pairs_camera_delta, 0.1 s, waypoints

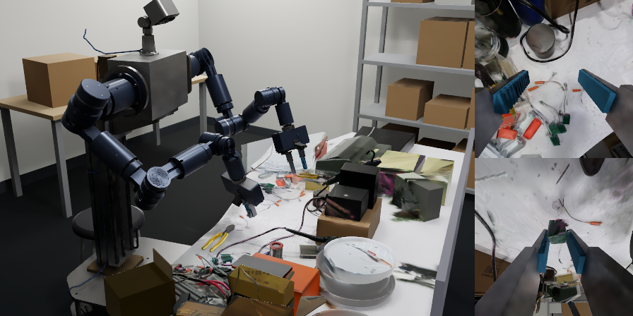R 51 193 1867, 28 76 59, -65 -31 70, 21. L 245 41 2067, 27 96 5, -72 23 -65, 63. Camera 884, 0 -94 -34

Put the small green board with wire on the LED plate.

R: position x=-20 y=+22 z=-62 rotation rx=+0.0 ry=-13.1 rz=-4.9 grip=-21 | L: position x=-1 y=-1 z=+1 rotation rx=-0.1 ry=-0.1 rz=-0.2 grip=+1
